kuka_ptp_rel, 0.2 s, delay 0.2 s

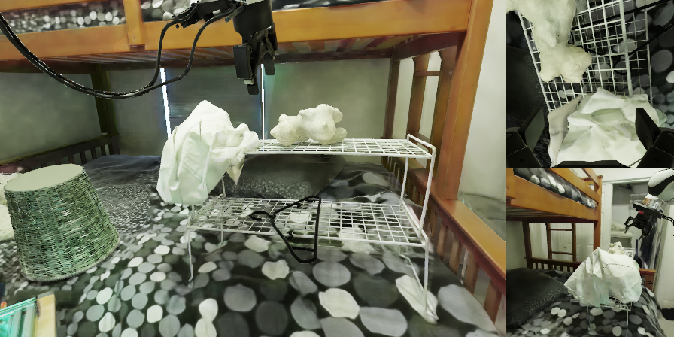R joints 0 -12 -3 -114 18 121 50, 581 30 527, 32 26 -91, -79 -45 -41, 88. Camera 213 -501 538, 51 81 -29, 84 -54 -4

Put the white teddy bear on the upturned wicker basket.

PTP_REL {A1 -0.05, A2 2.20, A3 0.04, A4 1.22, A5 0.46, A6 1.19, A7 -0.86}
